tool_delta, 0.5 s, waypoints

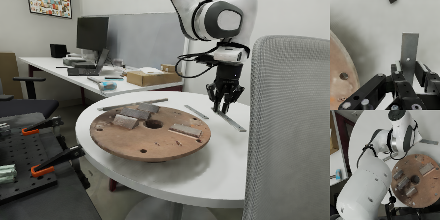R 208 199 590, -1 100 1, 97 0 24, 22. Camera 298, 3 34 94, 100 -9 0

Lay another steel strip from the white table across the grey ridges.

R496433441501498439478
